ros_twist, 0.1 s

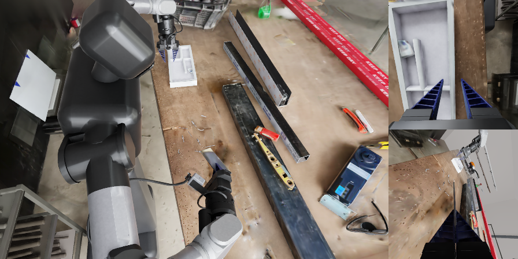R 310 -135 95, 11 95 -31, 52 21 83, 4. L 220 597 44, -2 -27 -96, -100 7 0, 46. Camera 151 -557 871, 11 61 -79, 98 -18 0

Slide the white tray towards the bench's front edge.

right_twist: {linear: {x: 0.000, y: 0.000, z: 0.000}, angular: {x: 0.00, y: 0.00, z: 0.00}}
right_gripper: {position: 0.000}
left_twist: {linear: {x: 0.002, y: -0.004, z: -0.020}, angular: {x: 0.01, y: 0.03, z: 0.01}}
left_gripper: {position: 0.031}
